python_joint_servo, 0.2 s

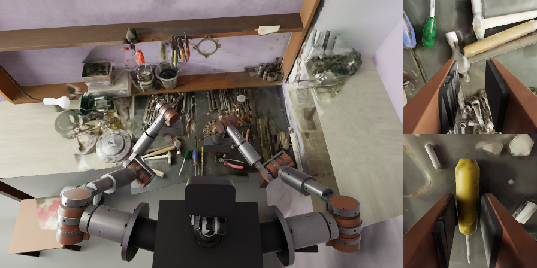R joints -46 100 69 -55 9 98 36, 474 -51 23, 0 1 -100, 1 -100 -1, 19. L joints -128 -99 118 -90 -14 125 133, 496 205 150, 0 -1 -100, 1 100 -1, 21. Camera -149 17 1300, 51 1 -86, 3 -100 0
right.servo_j([-0.807, 1.753, 1.200, -0.955, 0.160, 1.703, 0.621])
right.gripper.move(0.019)
left.servo_j([-2.237, -1.736, 2.054, -1.562, -0.244, 2.186, 2.316])
left.gripper.move(0.021)

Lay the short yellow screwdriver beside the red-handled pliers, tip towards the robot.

right.servo_j([-0.798, 1.744, 1.177, -0.945, 0.178, 1.694, 0.635])
right.gripper.move(0.000)
left.gripper.move(0.019)
